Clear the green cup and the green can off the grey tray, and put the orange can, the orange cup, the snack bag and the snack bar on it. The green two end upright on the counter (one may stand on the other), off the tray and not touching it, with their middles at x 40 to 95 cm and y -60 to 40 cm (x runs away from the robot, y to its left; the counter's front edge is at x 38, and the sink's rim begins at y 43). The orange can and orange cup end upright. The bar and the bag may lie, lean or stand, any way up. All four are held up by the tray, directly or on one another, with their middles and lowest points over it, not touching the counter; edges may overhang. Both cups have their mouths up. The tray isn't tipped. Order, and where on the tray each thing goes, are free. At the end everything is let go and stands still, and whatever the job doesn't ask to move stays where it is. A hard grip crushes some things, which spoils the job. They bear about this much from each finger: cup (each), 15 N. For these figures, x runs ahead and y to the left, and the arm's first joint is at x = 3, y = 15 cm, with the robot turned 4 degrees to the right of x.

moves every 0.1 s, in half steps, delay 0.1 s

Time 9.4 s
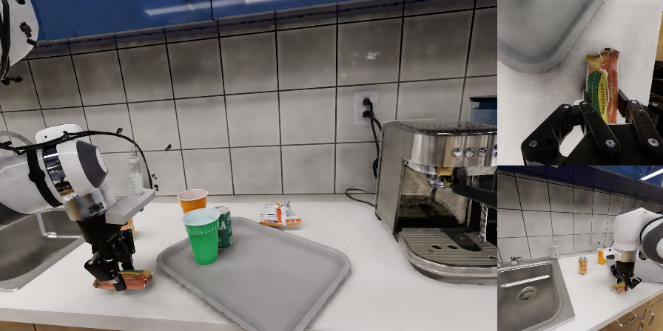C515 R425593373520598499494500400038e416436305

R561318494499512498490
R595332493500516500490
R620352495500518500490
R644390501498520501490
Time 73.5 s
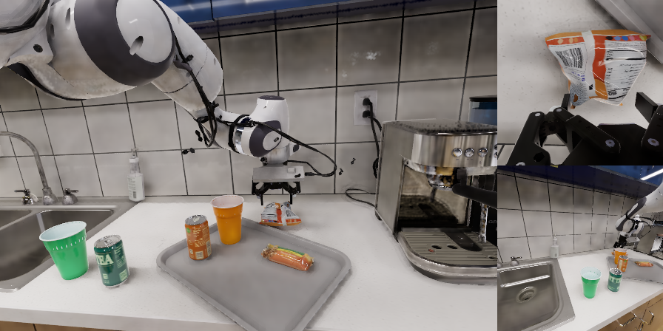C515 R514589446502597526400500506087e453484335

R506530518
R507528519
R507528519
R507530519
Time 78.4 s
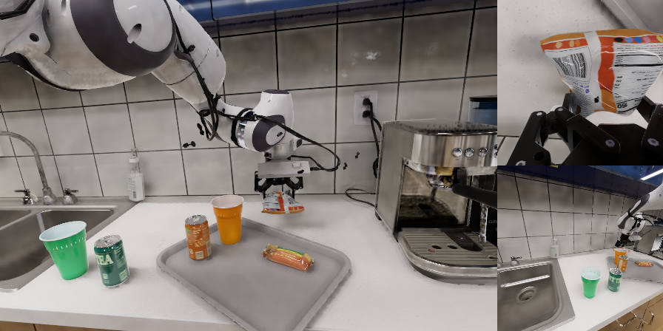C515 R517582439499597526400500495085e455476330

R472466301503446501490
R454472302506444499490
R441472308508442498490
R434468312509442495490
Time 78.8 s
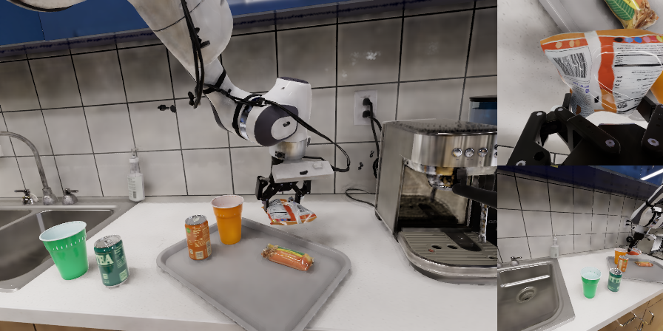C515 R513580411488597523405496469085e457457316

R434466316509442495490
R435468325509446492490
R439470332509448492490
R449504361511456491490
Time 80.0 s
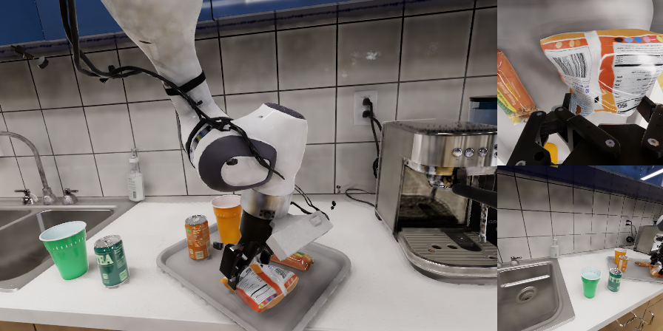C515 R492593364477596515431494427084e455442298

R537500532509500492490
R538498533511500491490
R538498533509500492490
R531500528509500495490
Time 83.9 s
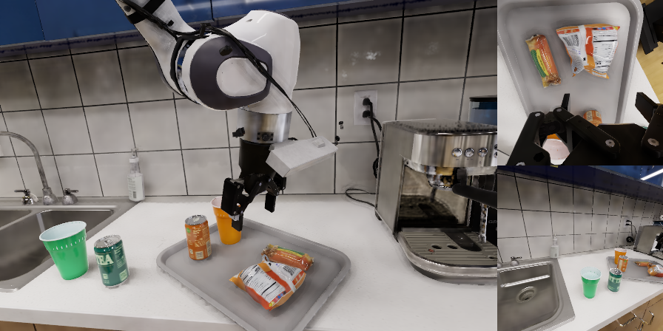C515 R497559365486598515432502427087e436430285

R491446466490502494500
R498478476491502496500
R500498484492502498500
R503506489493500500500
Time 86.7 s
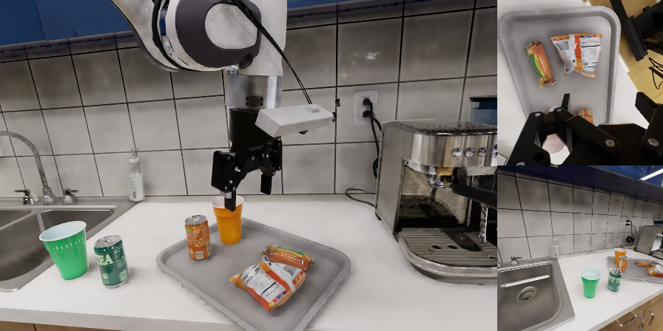C515 R496550360489599509432499427087e429427279

done
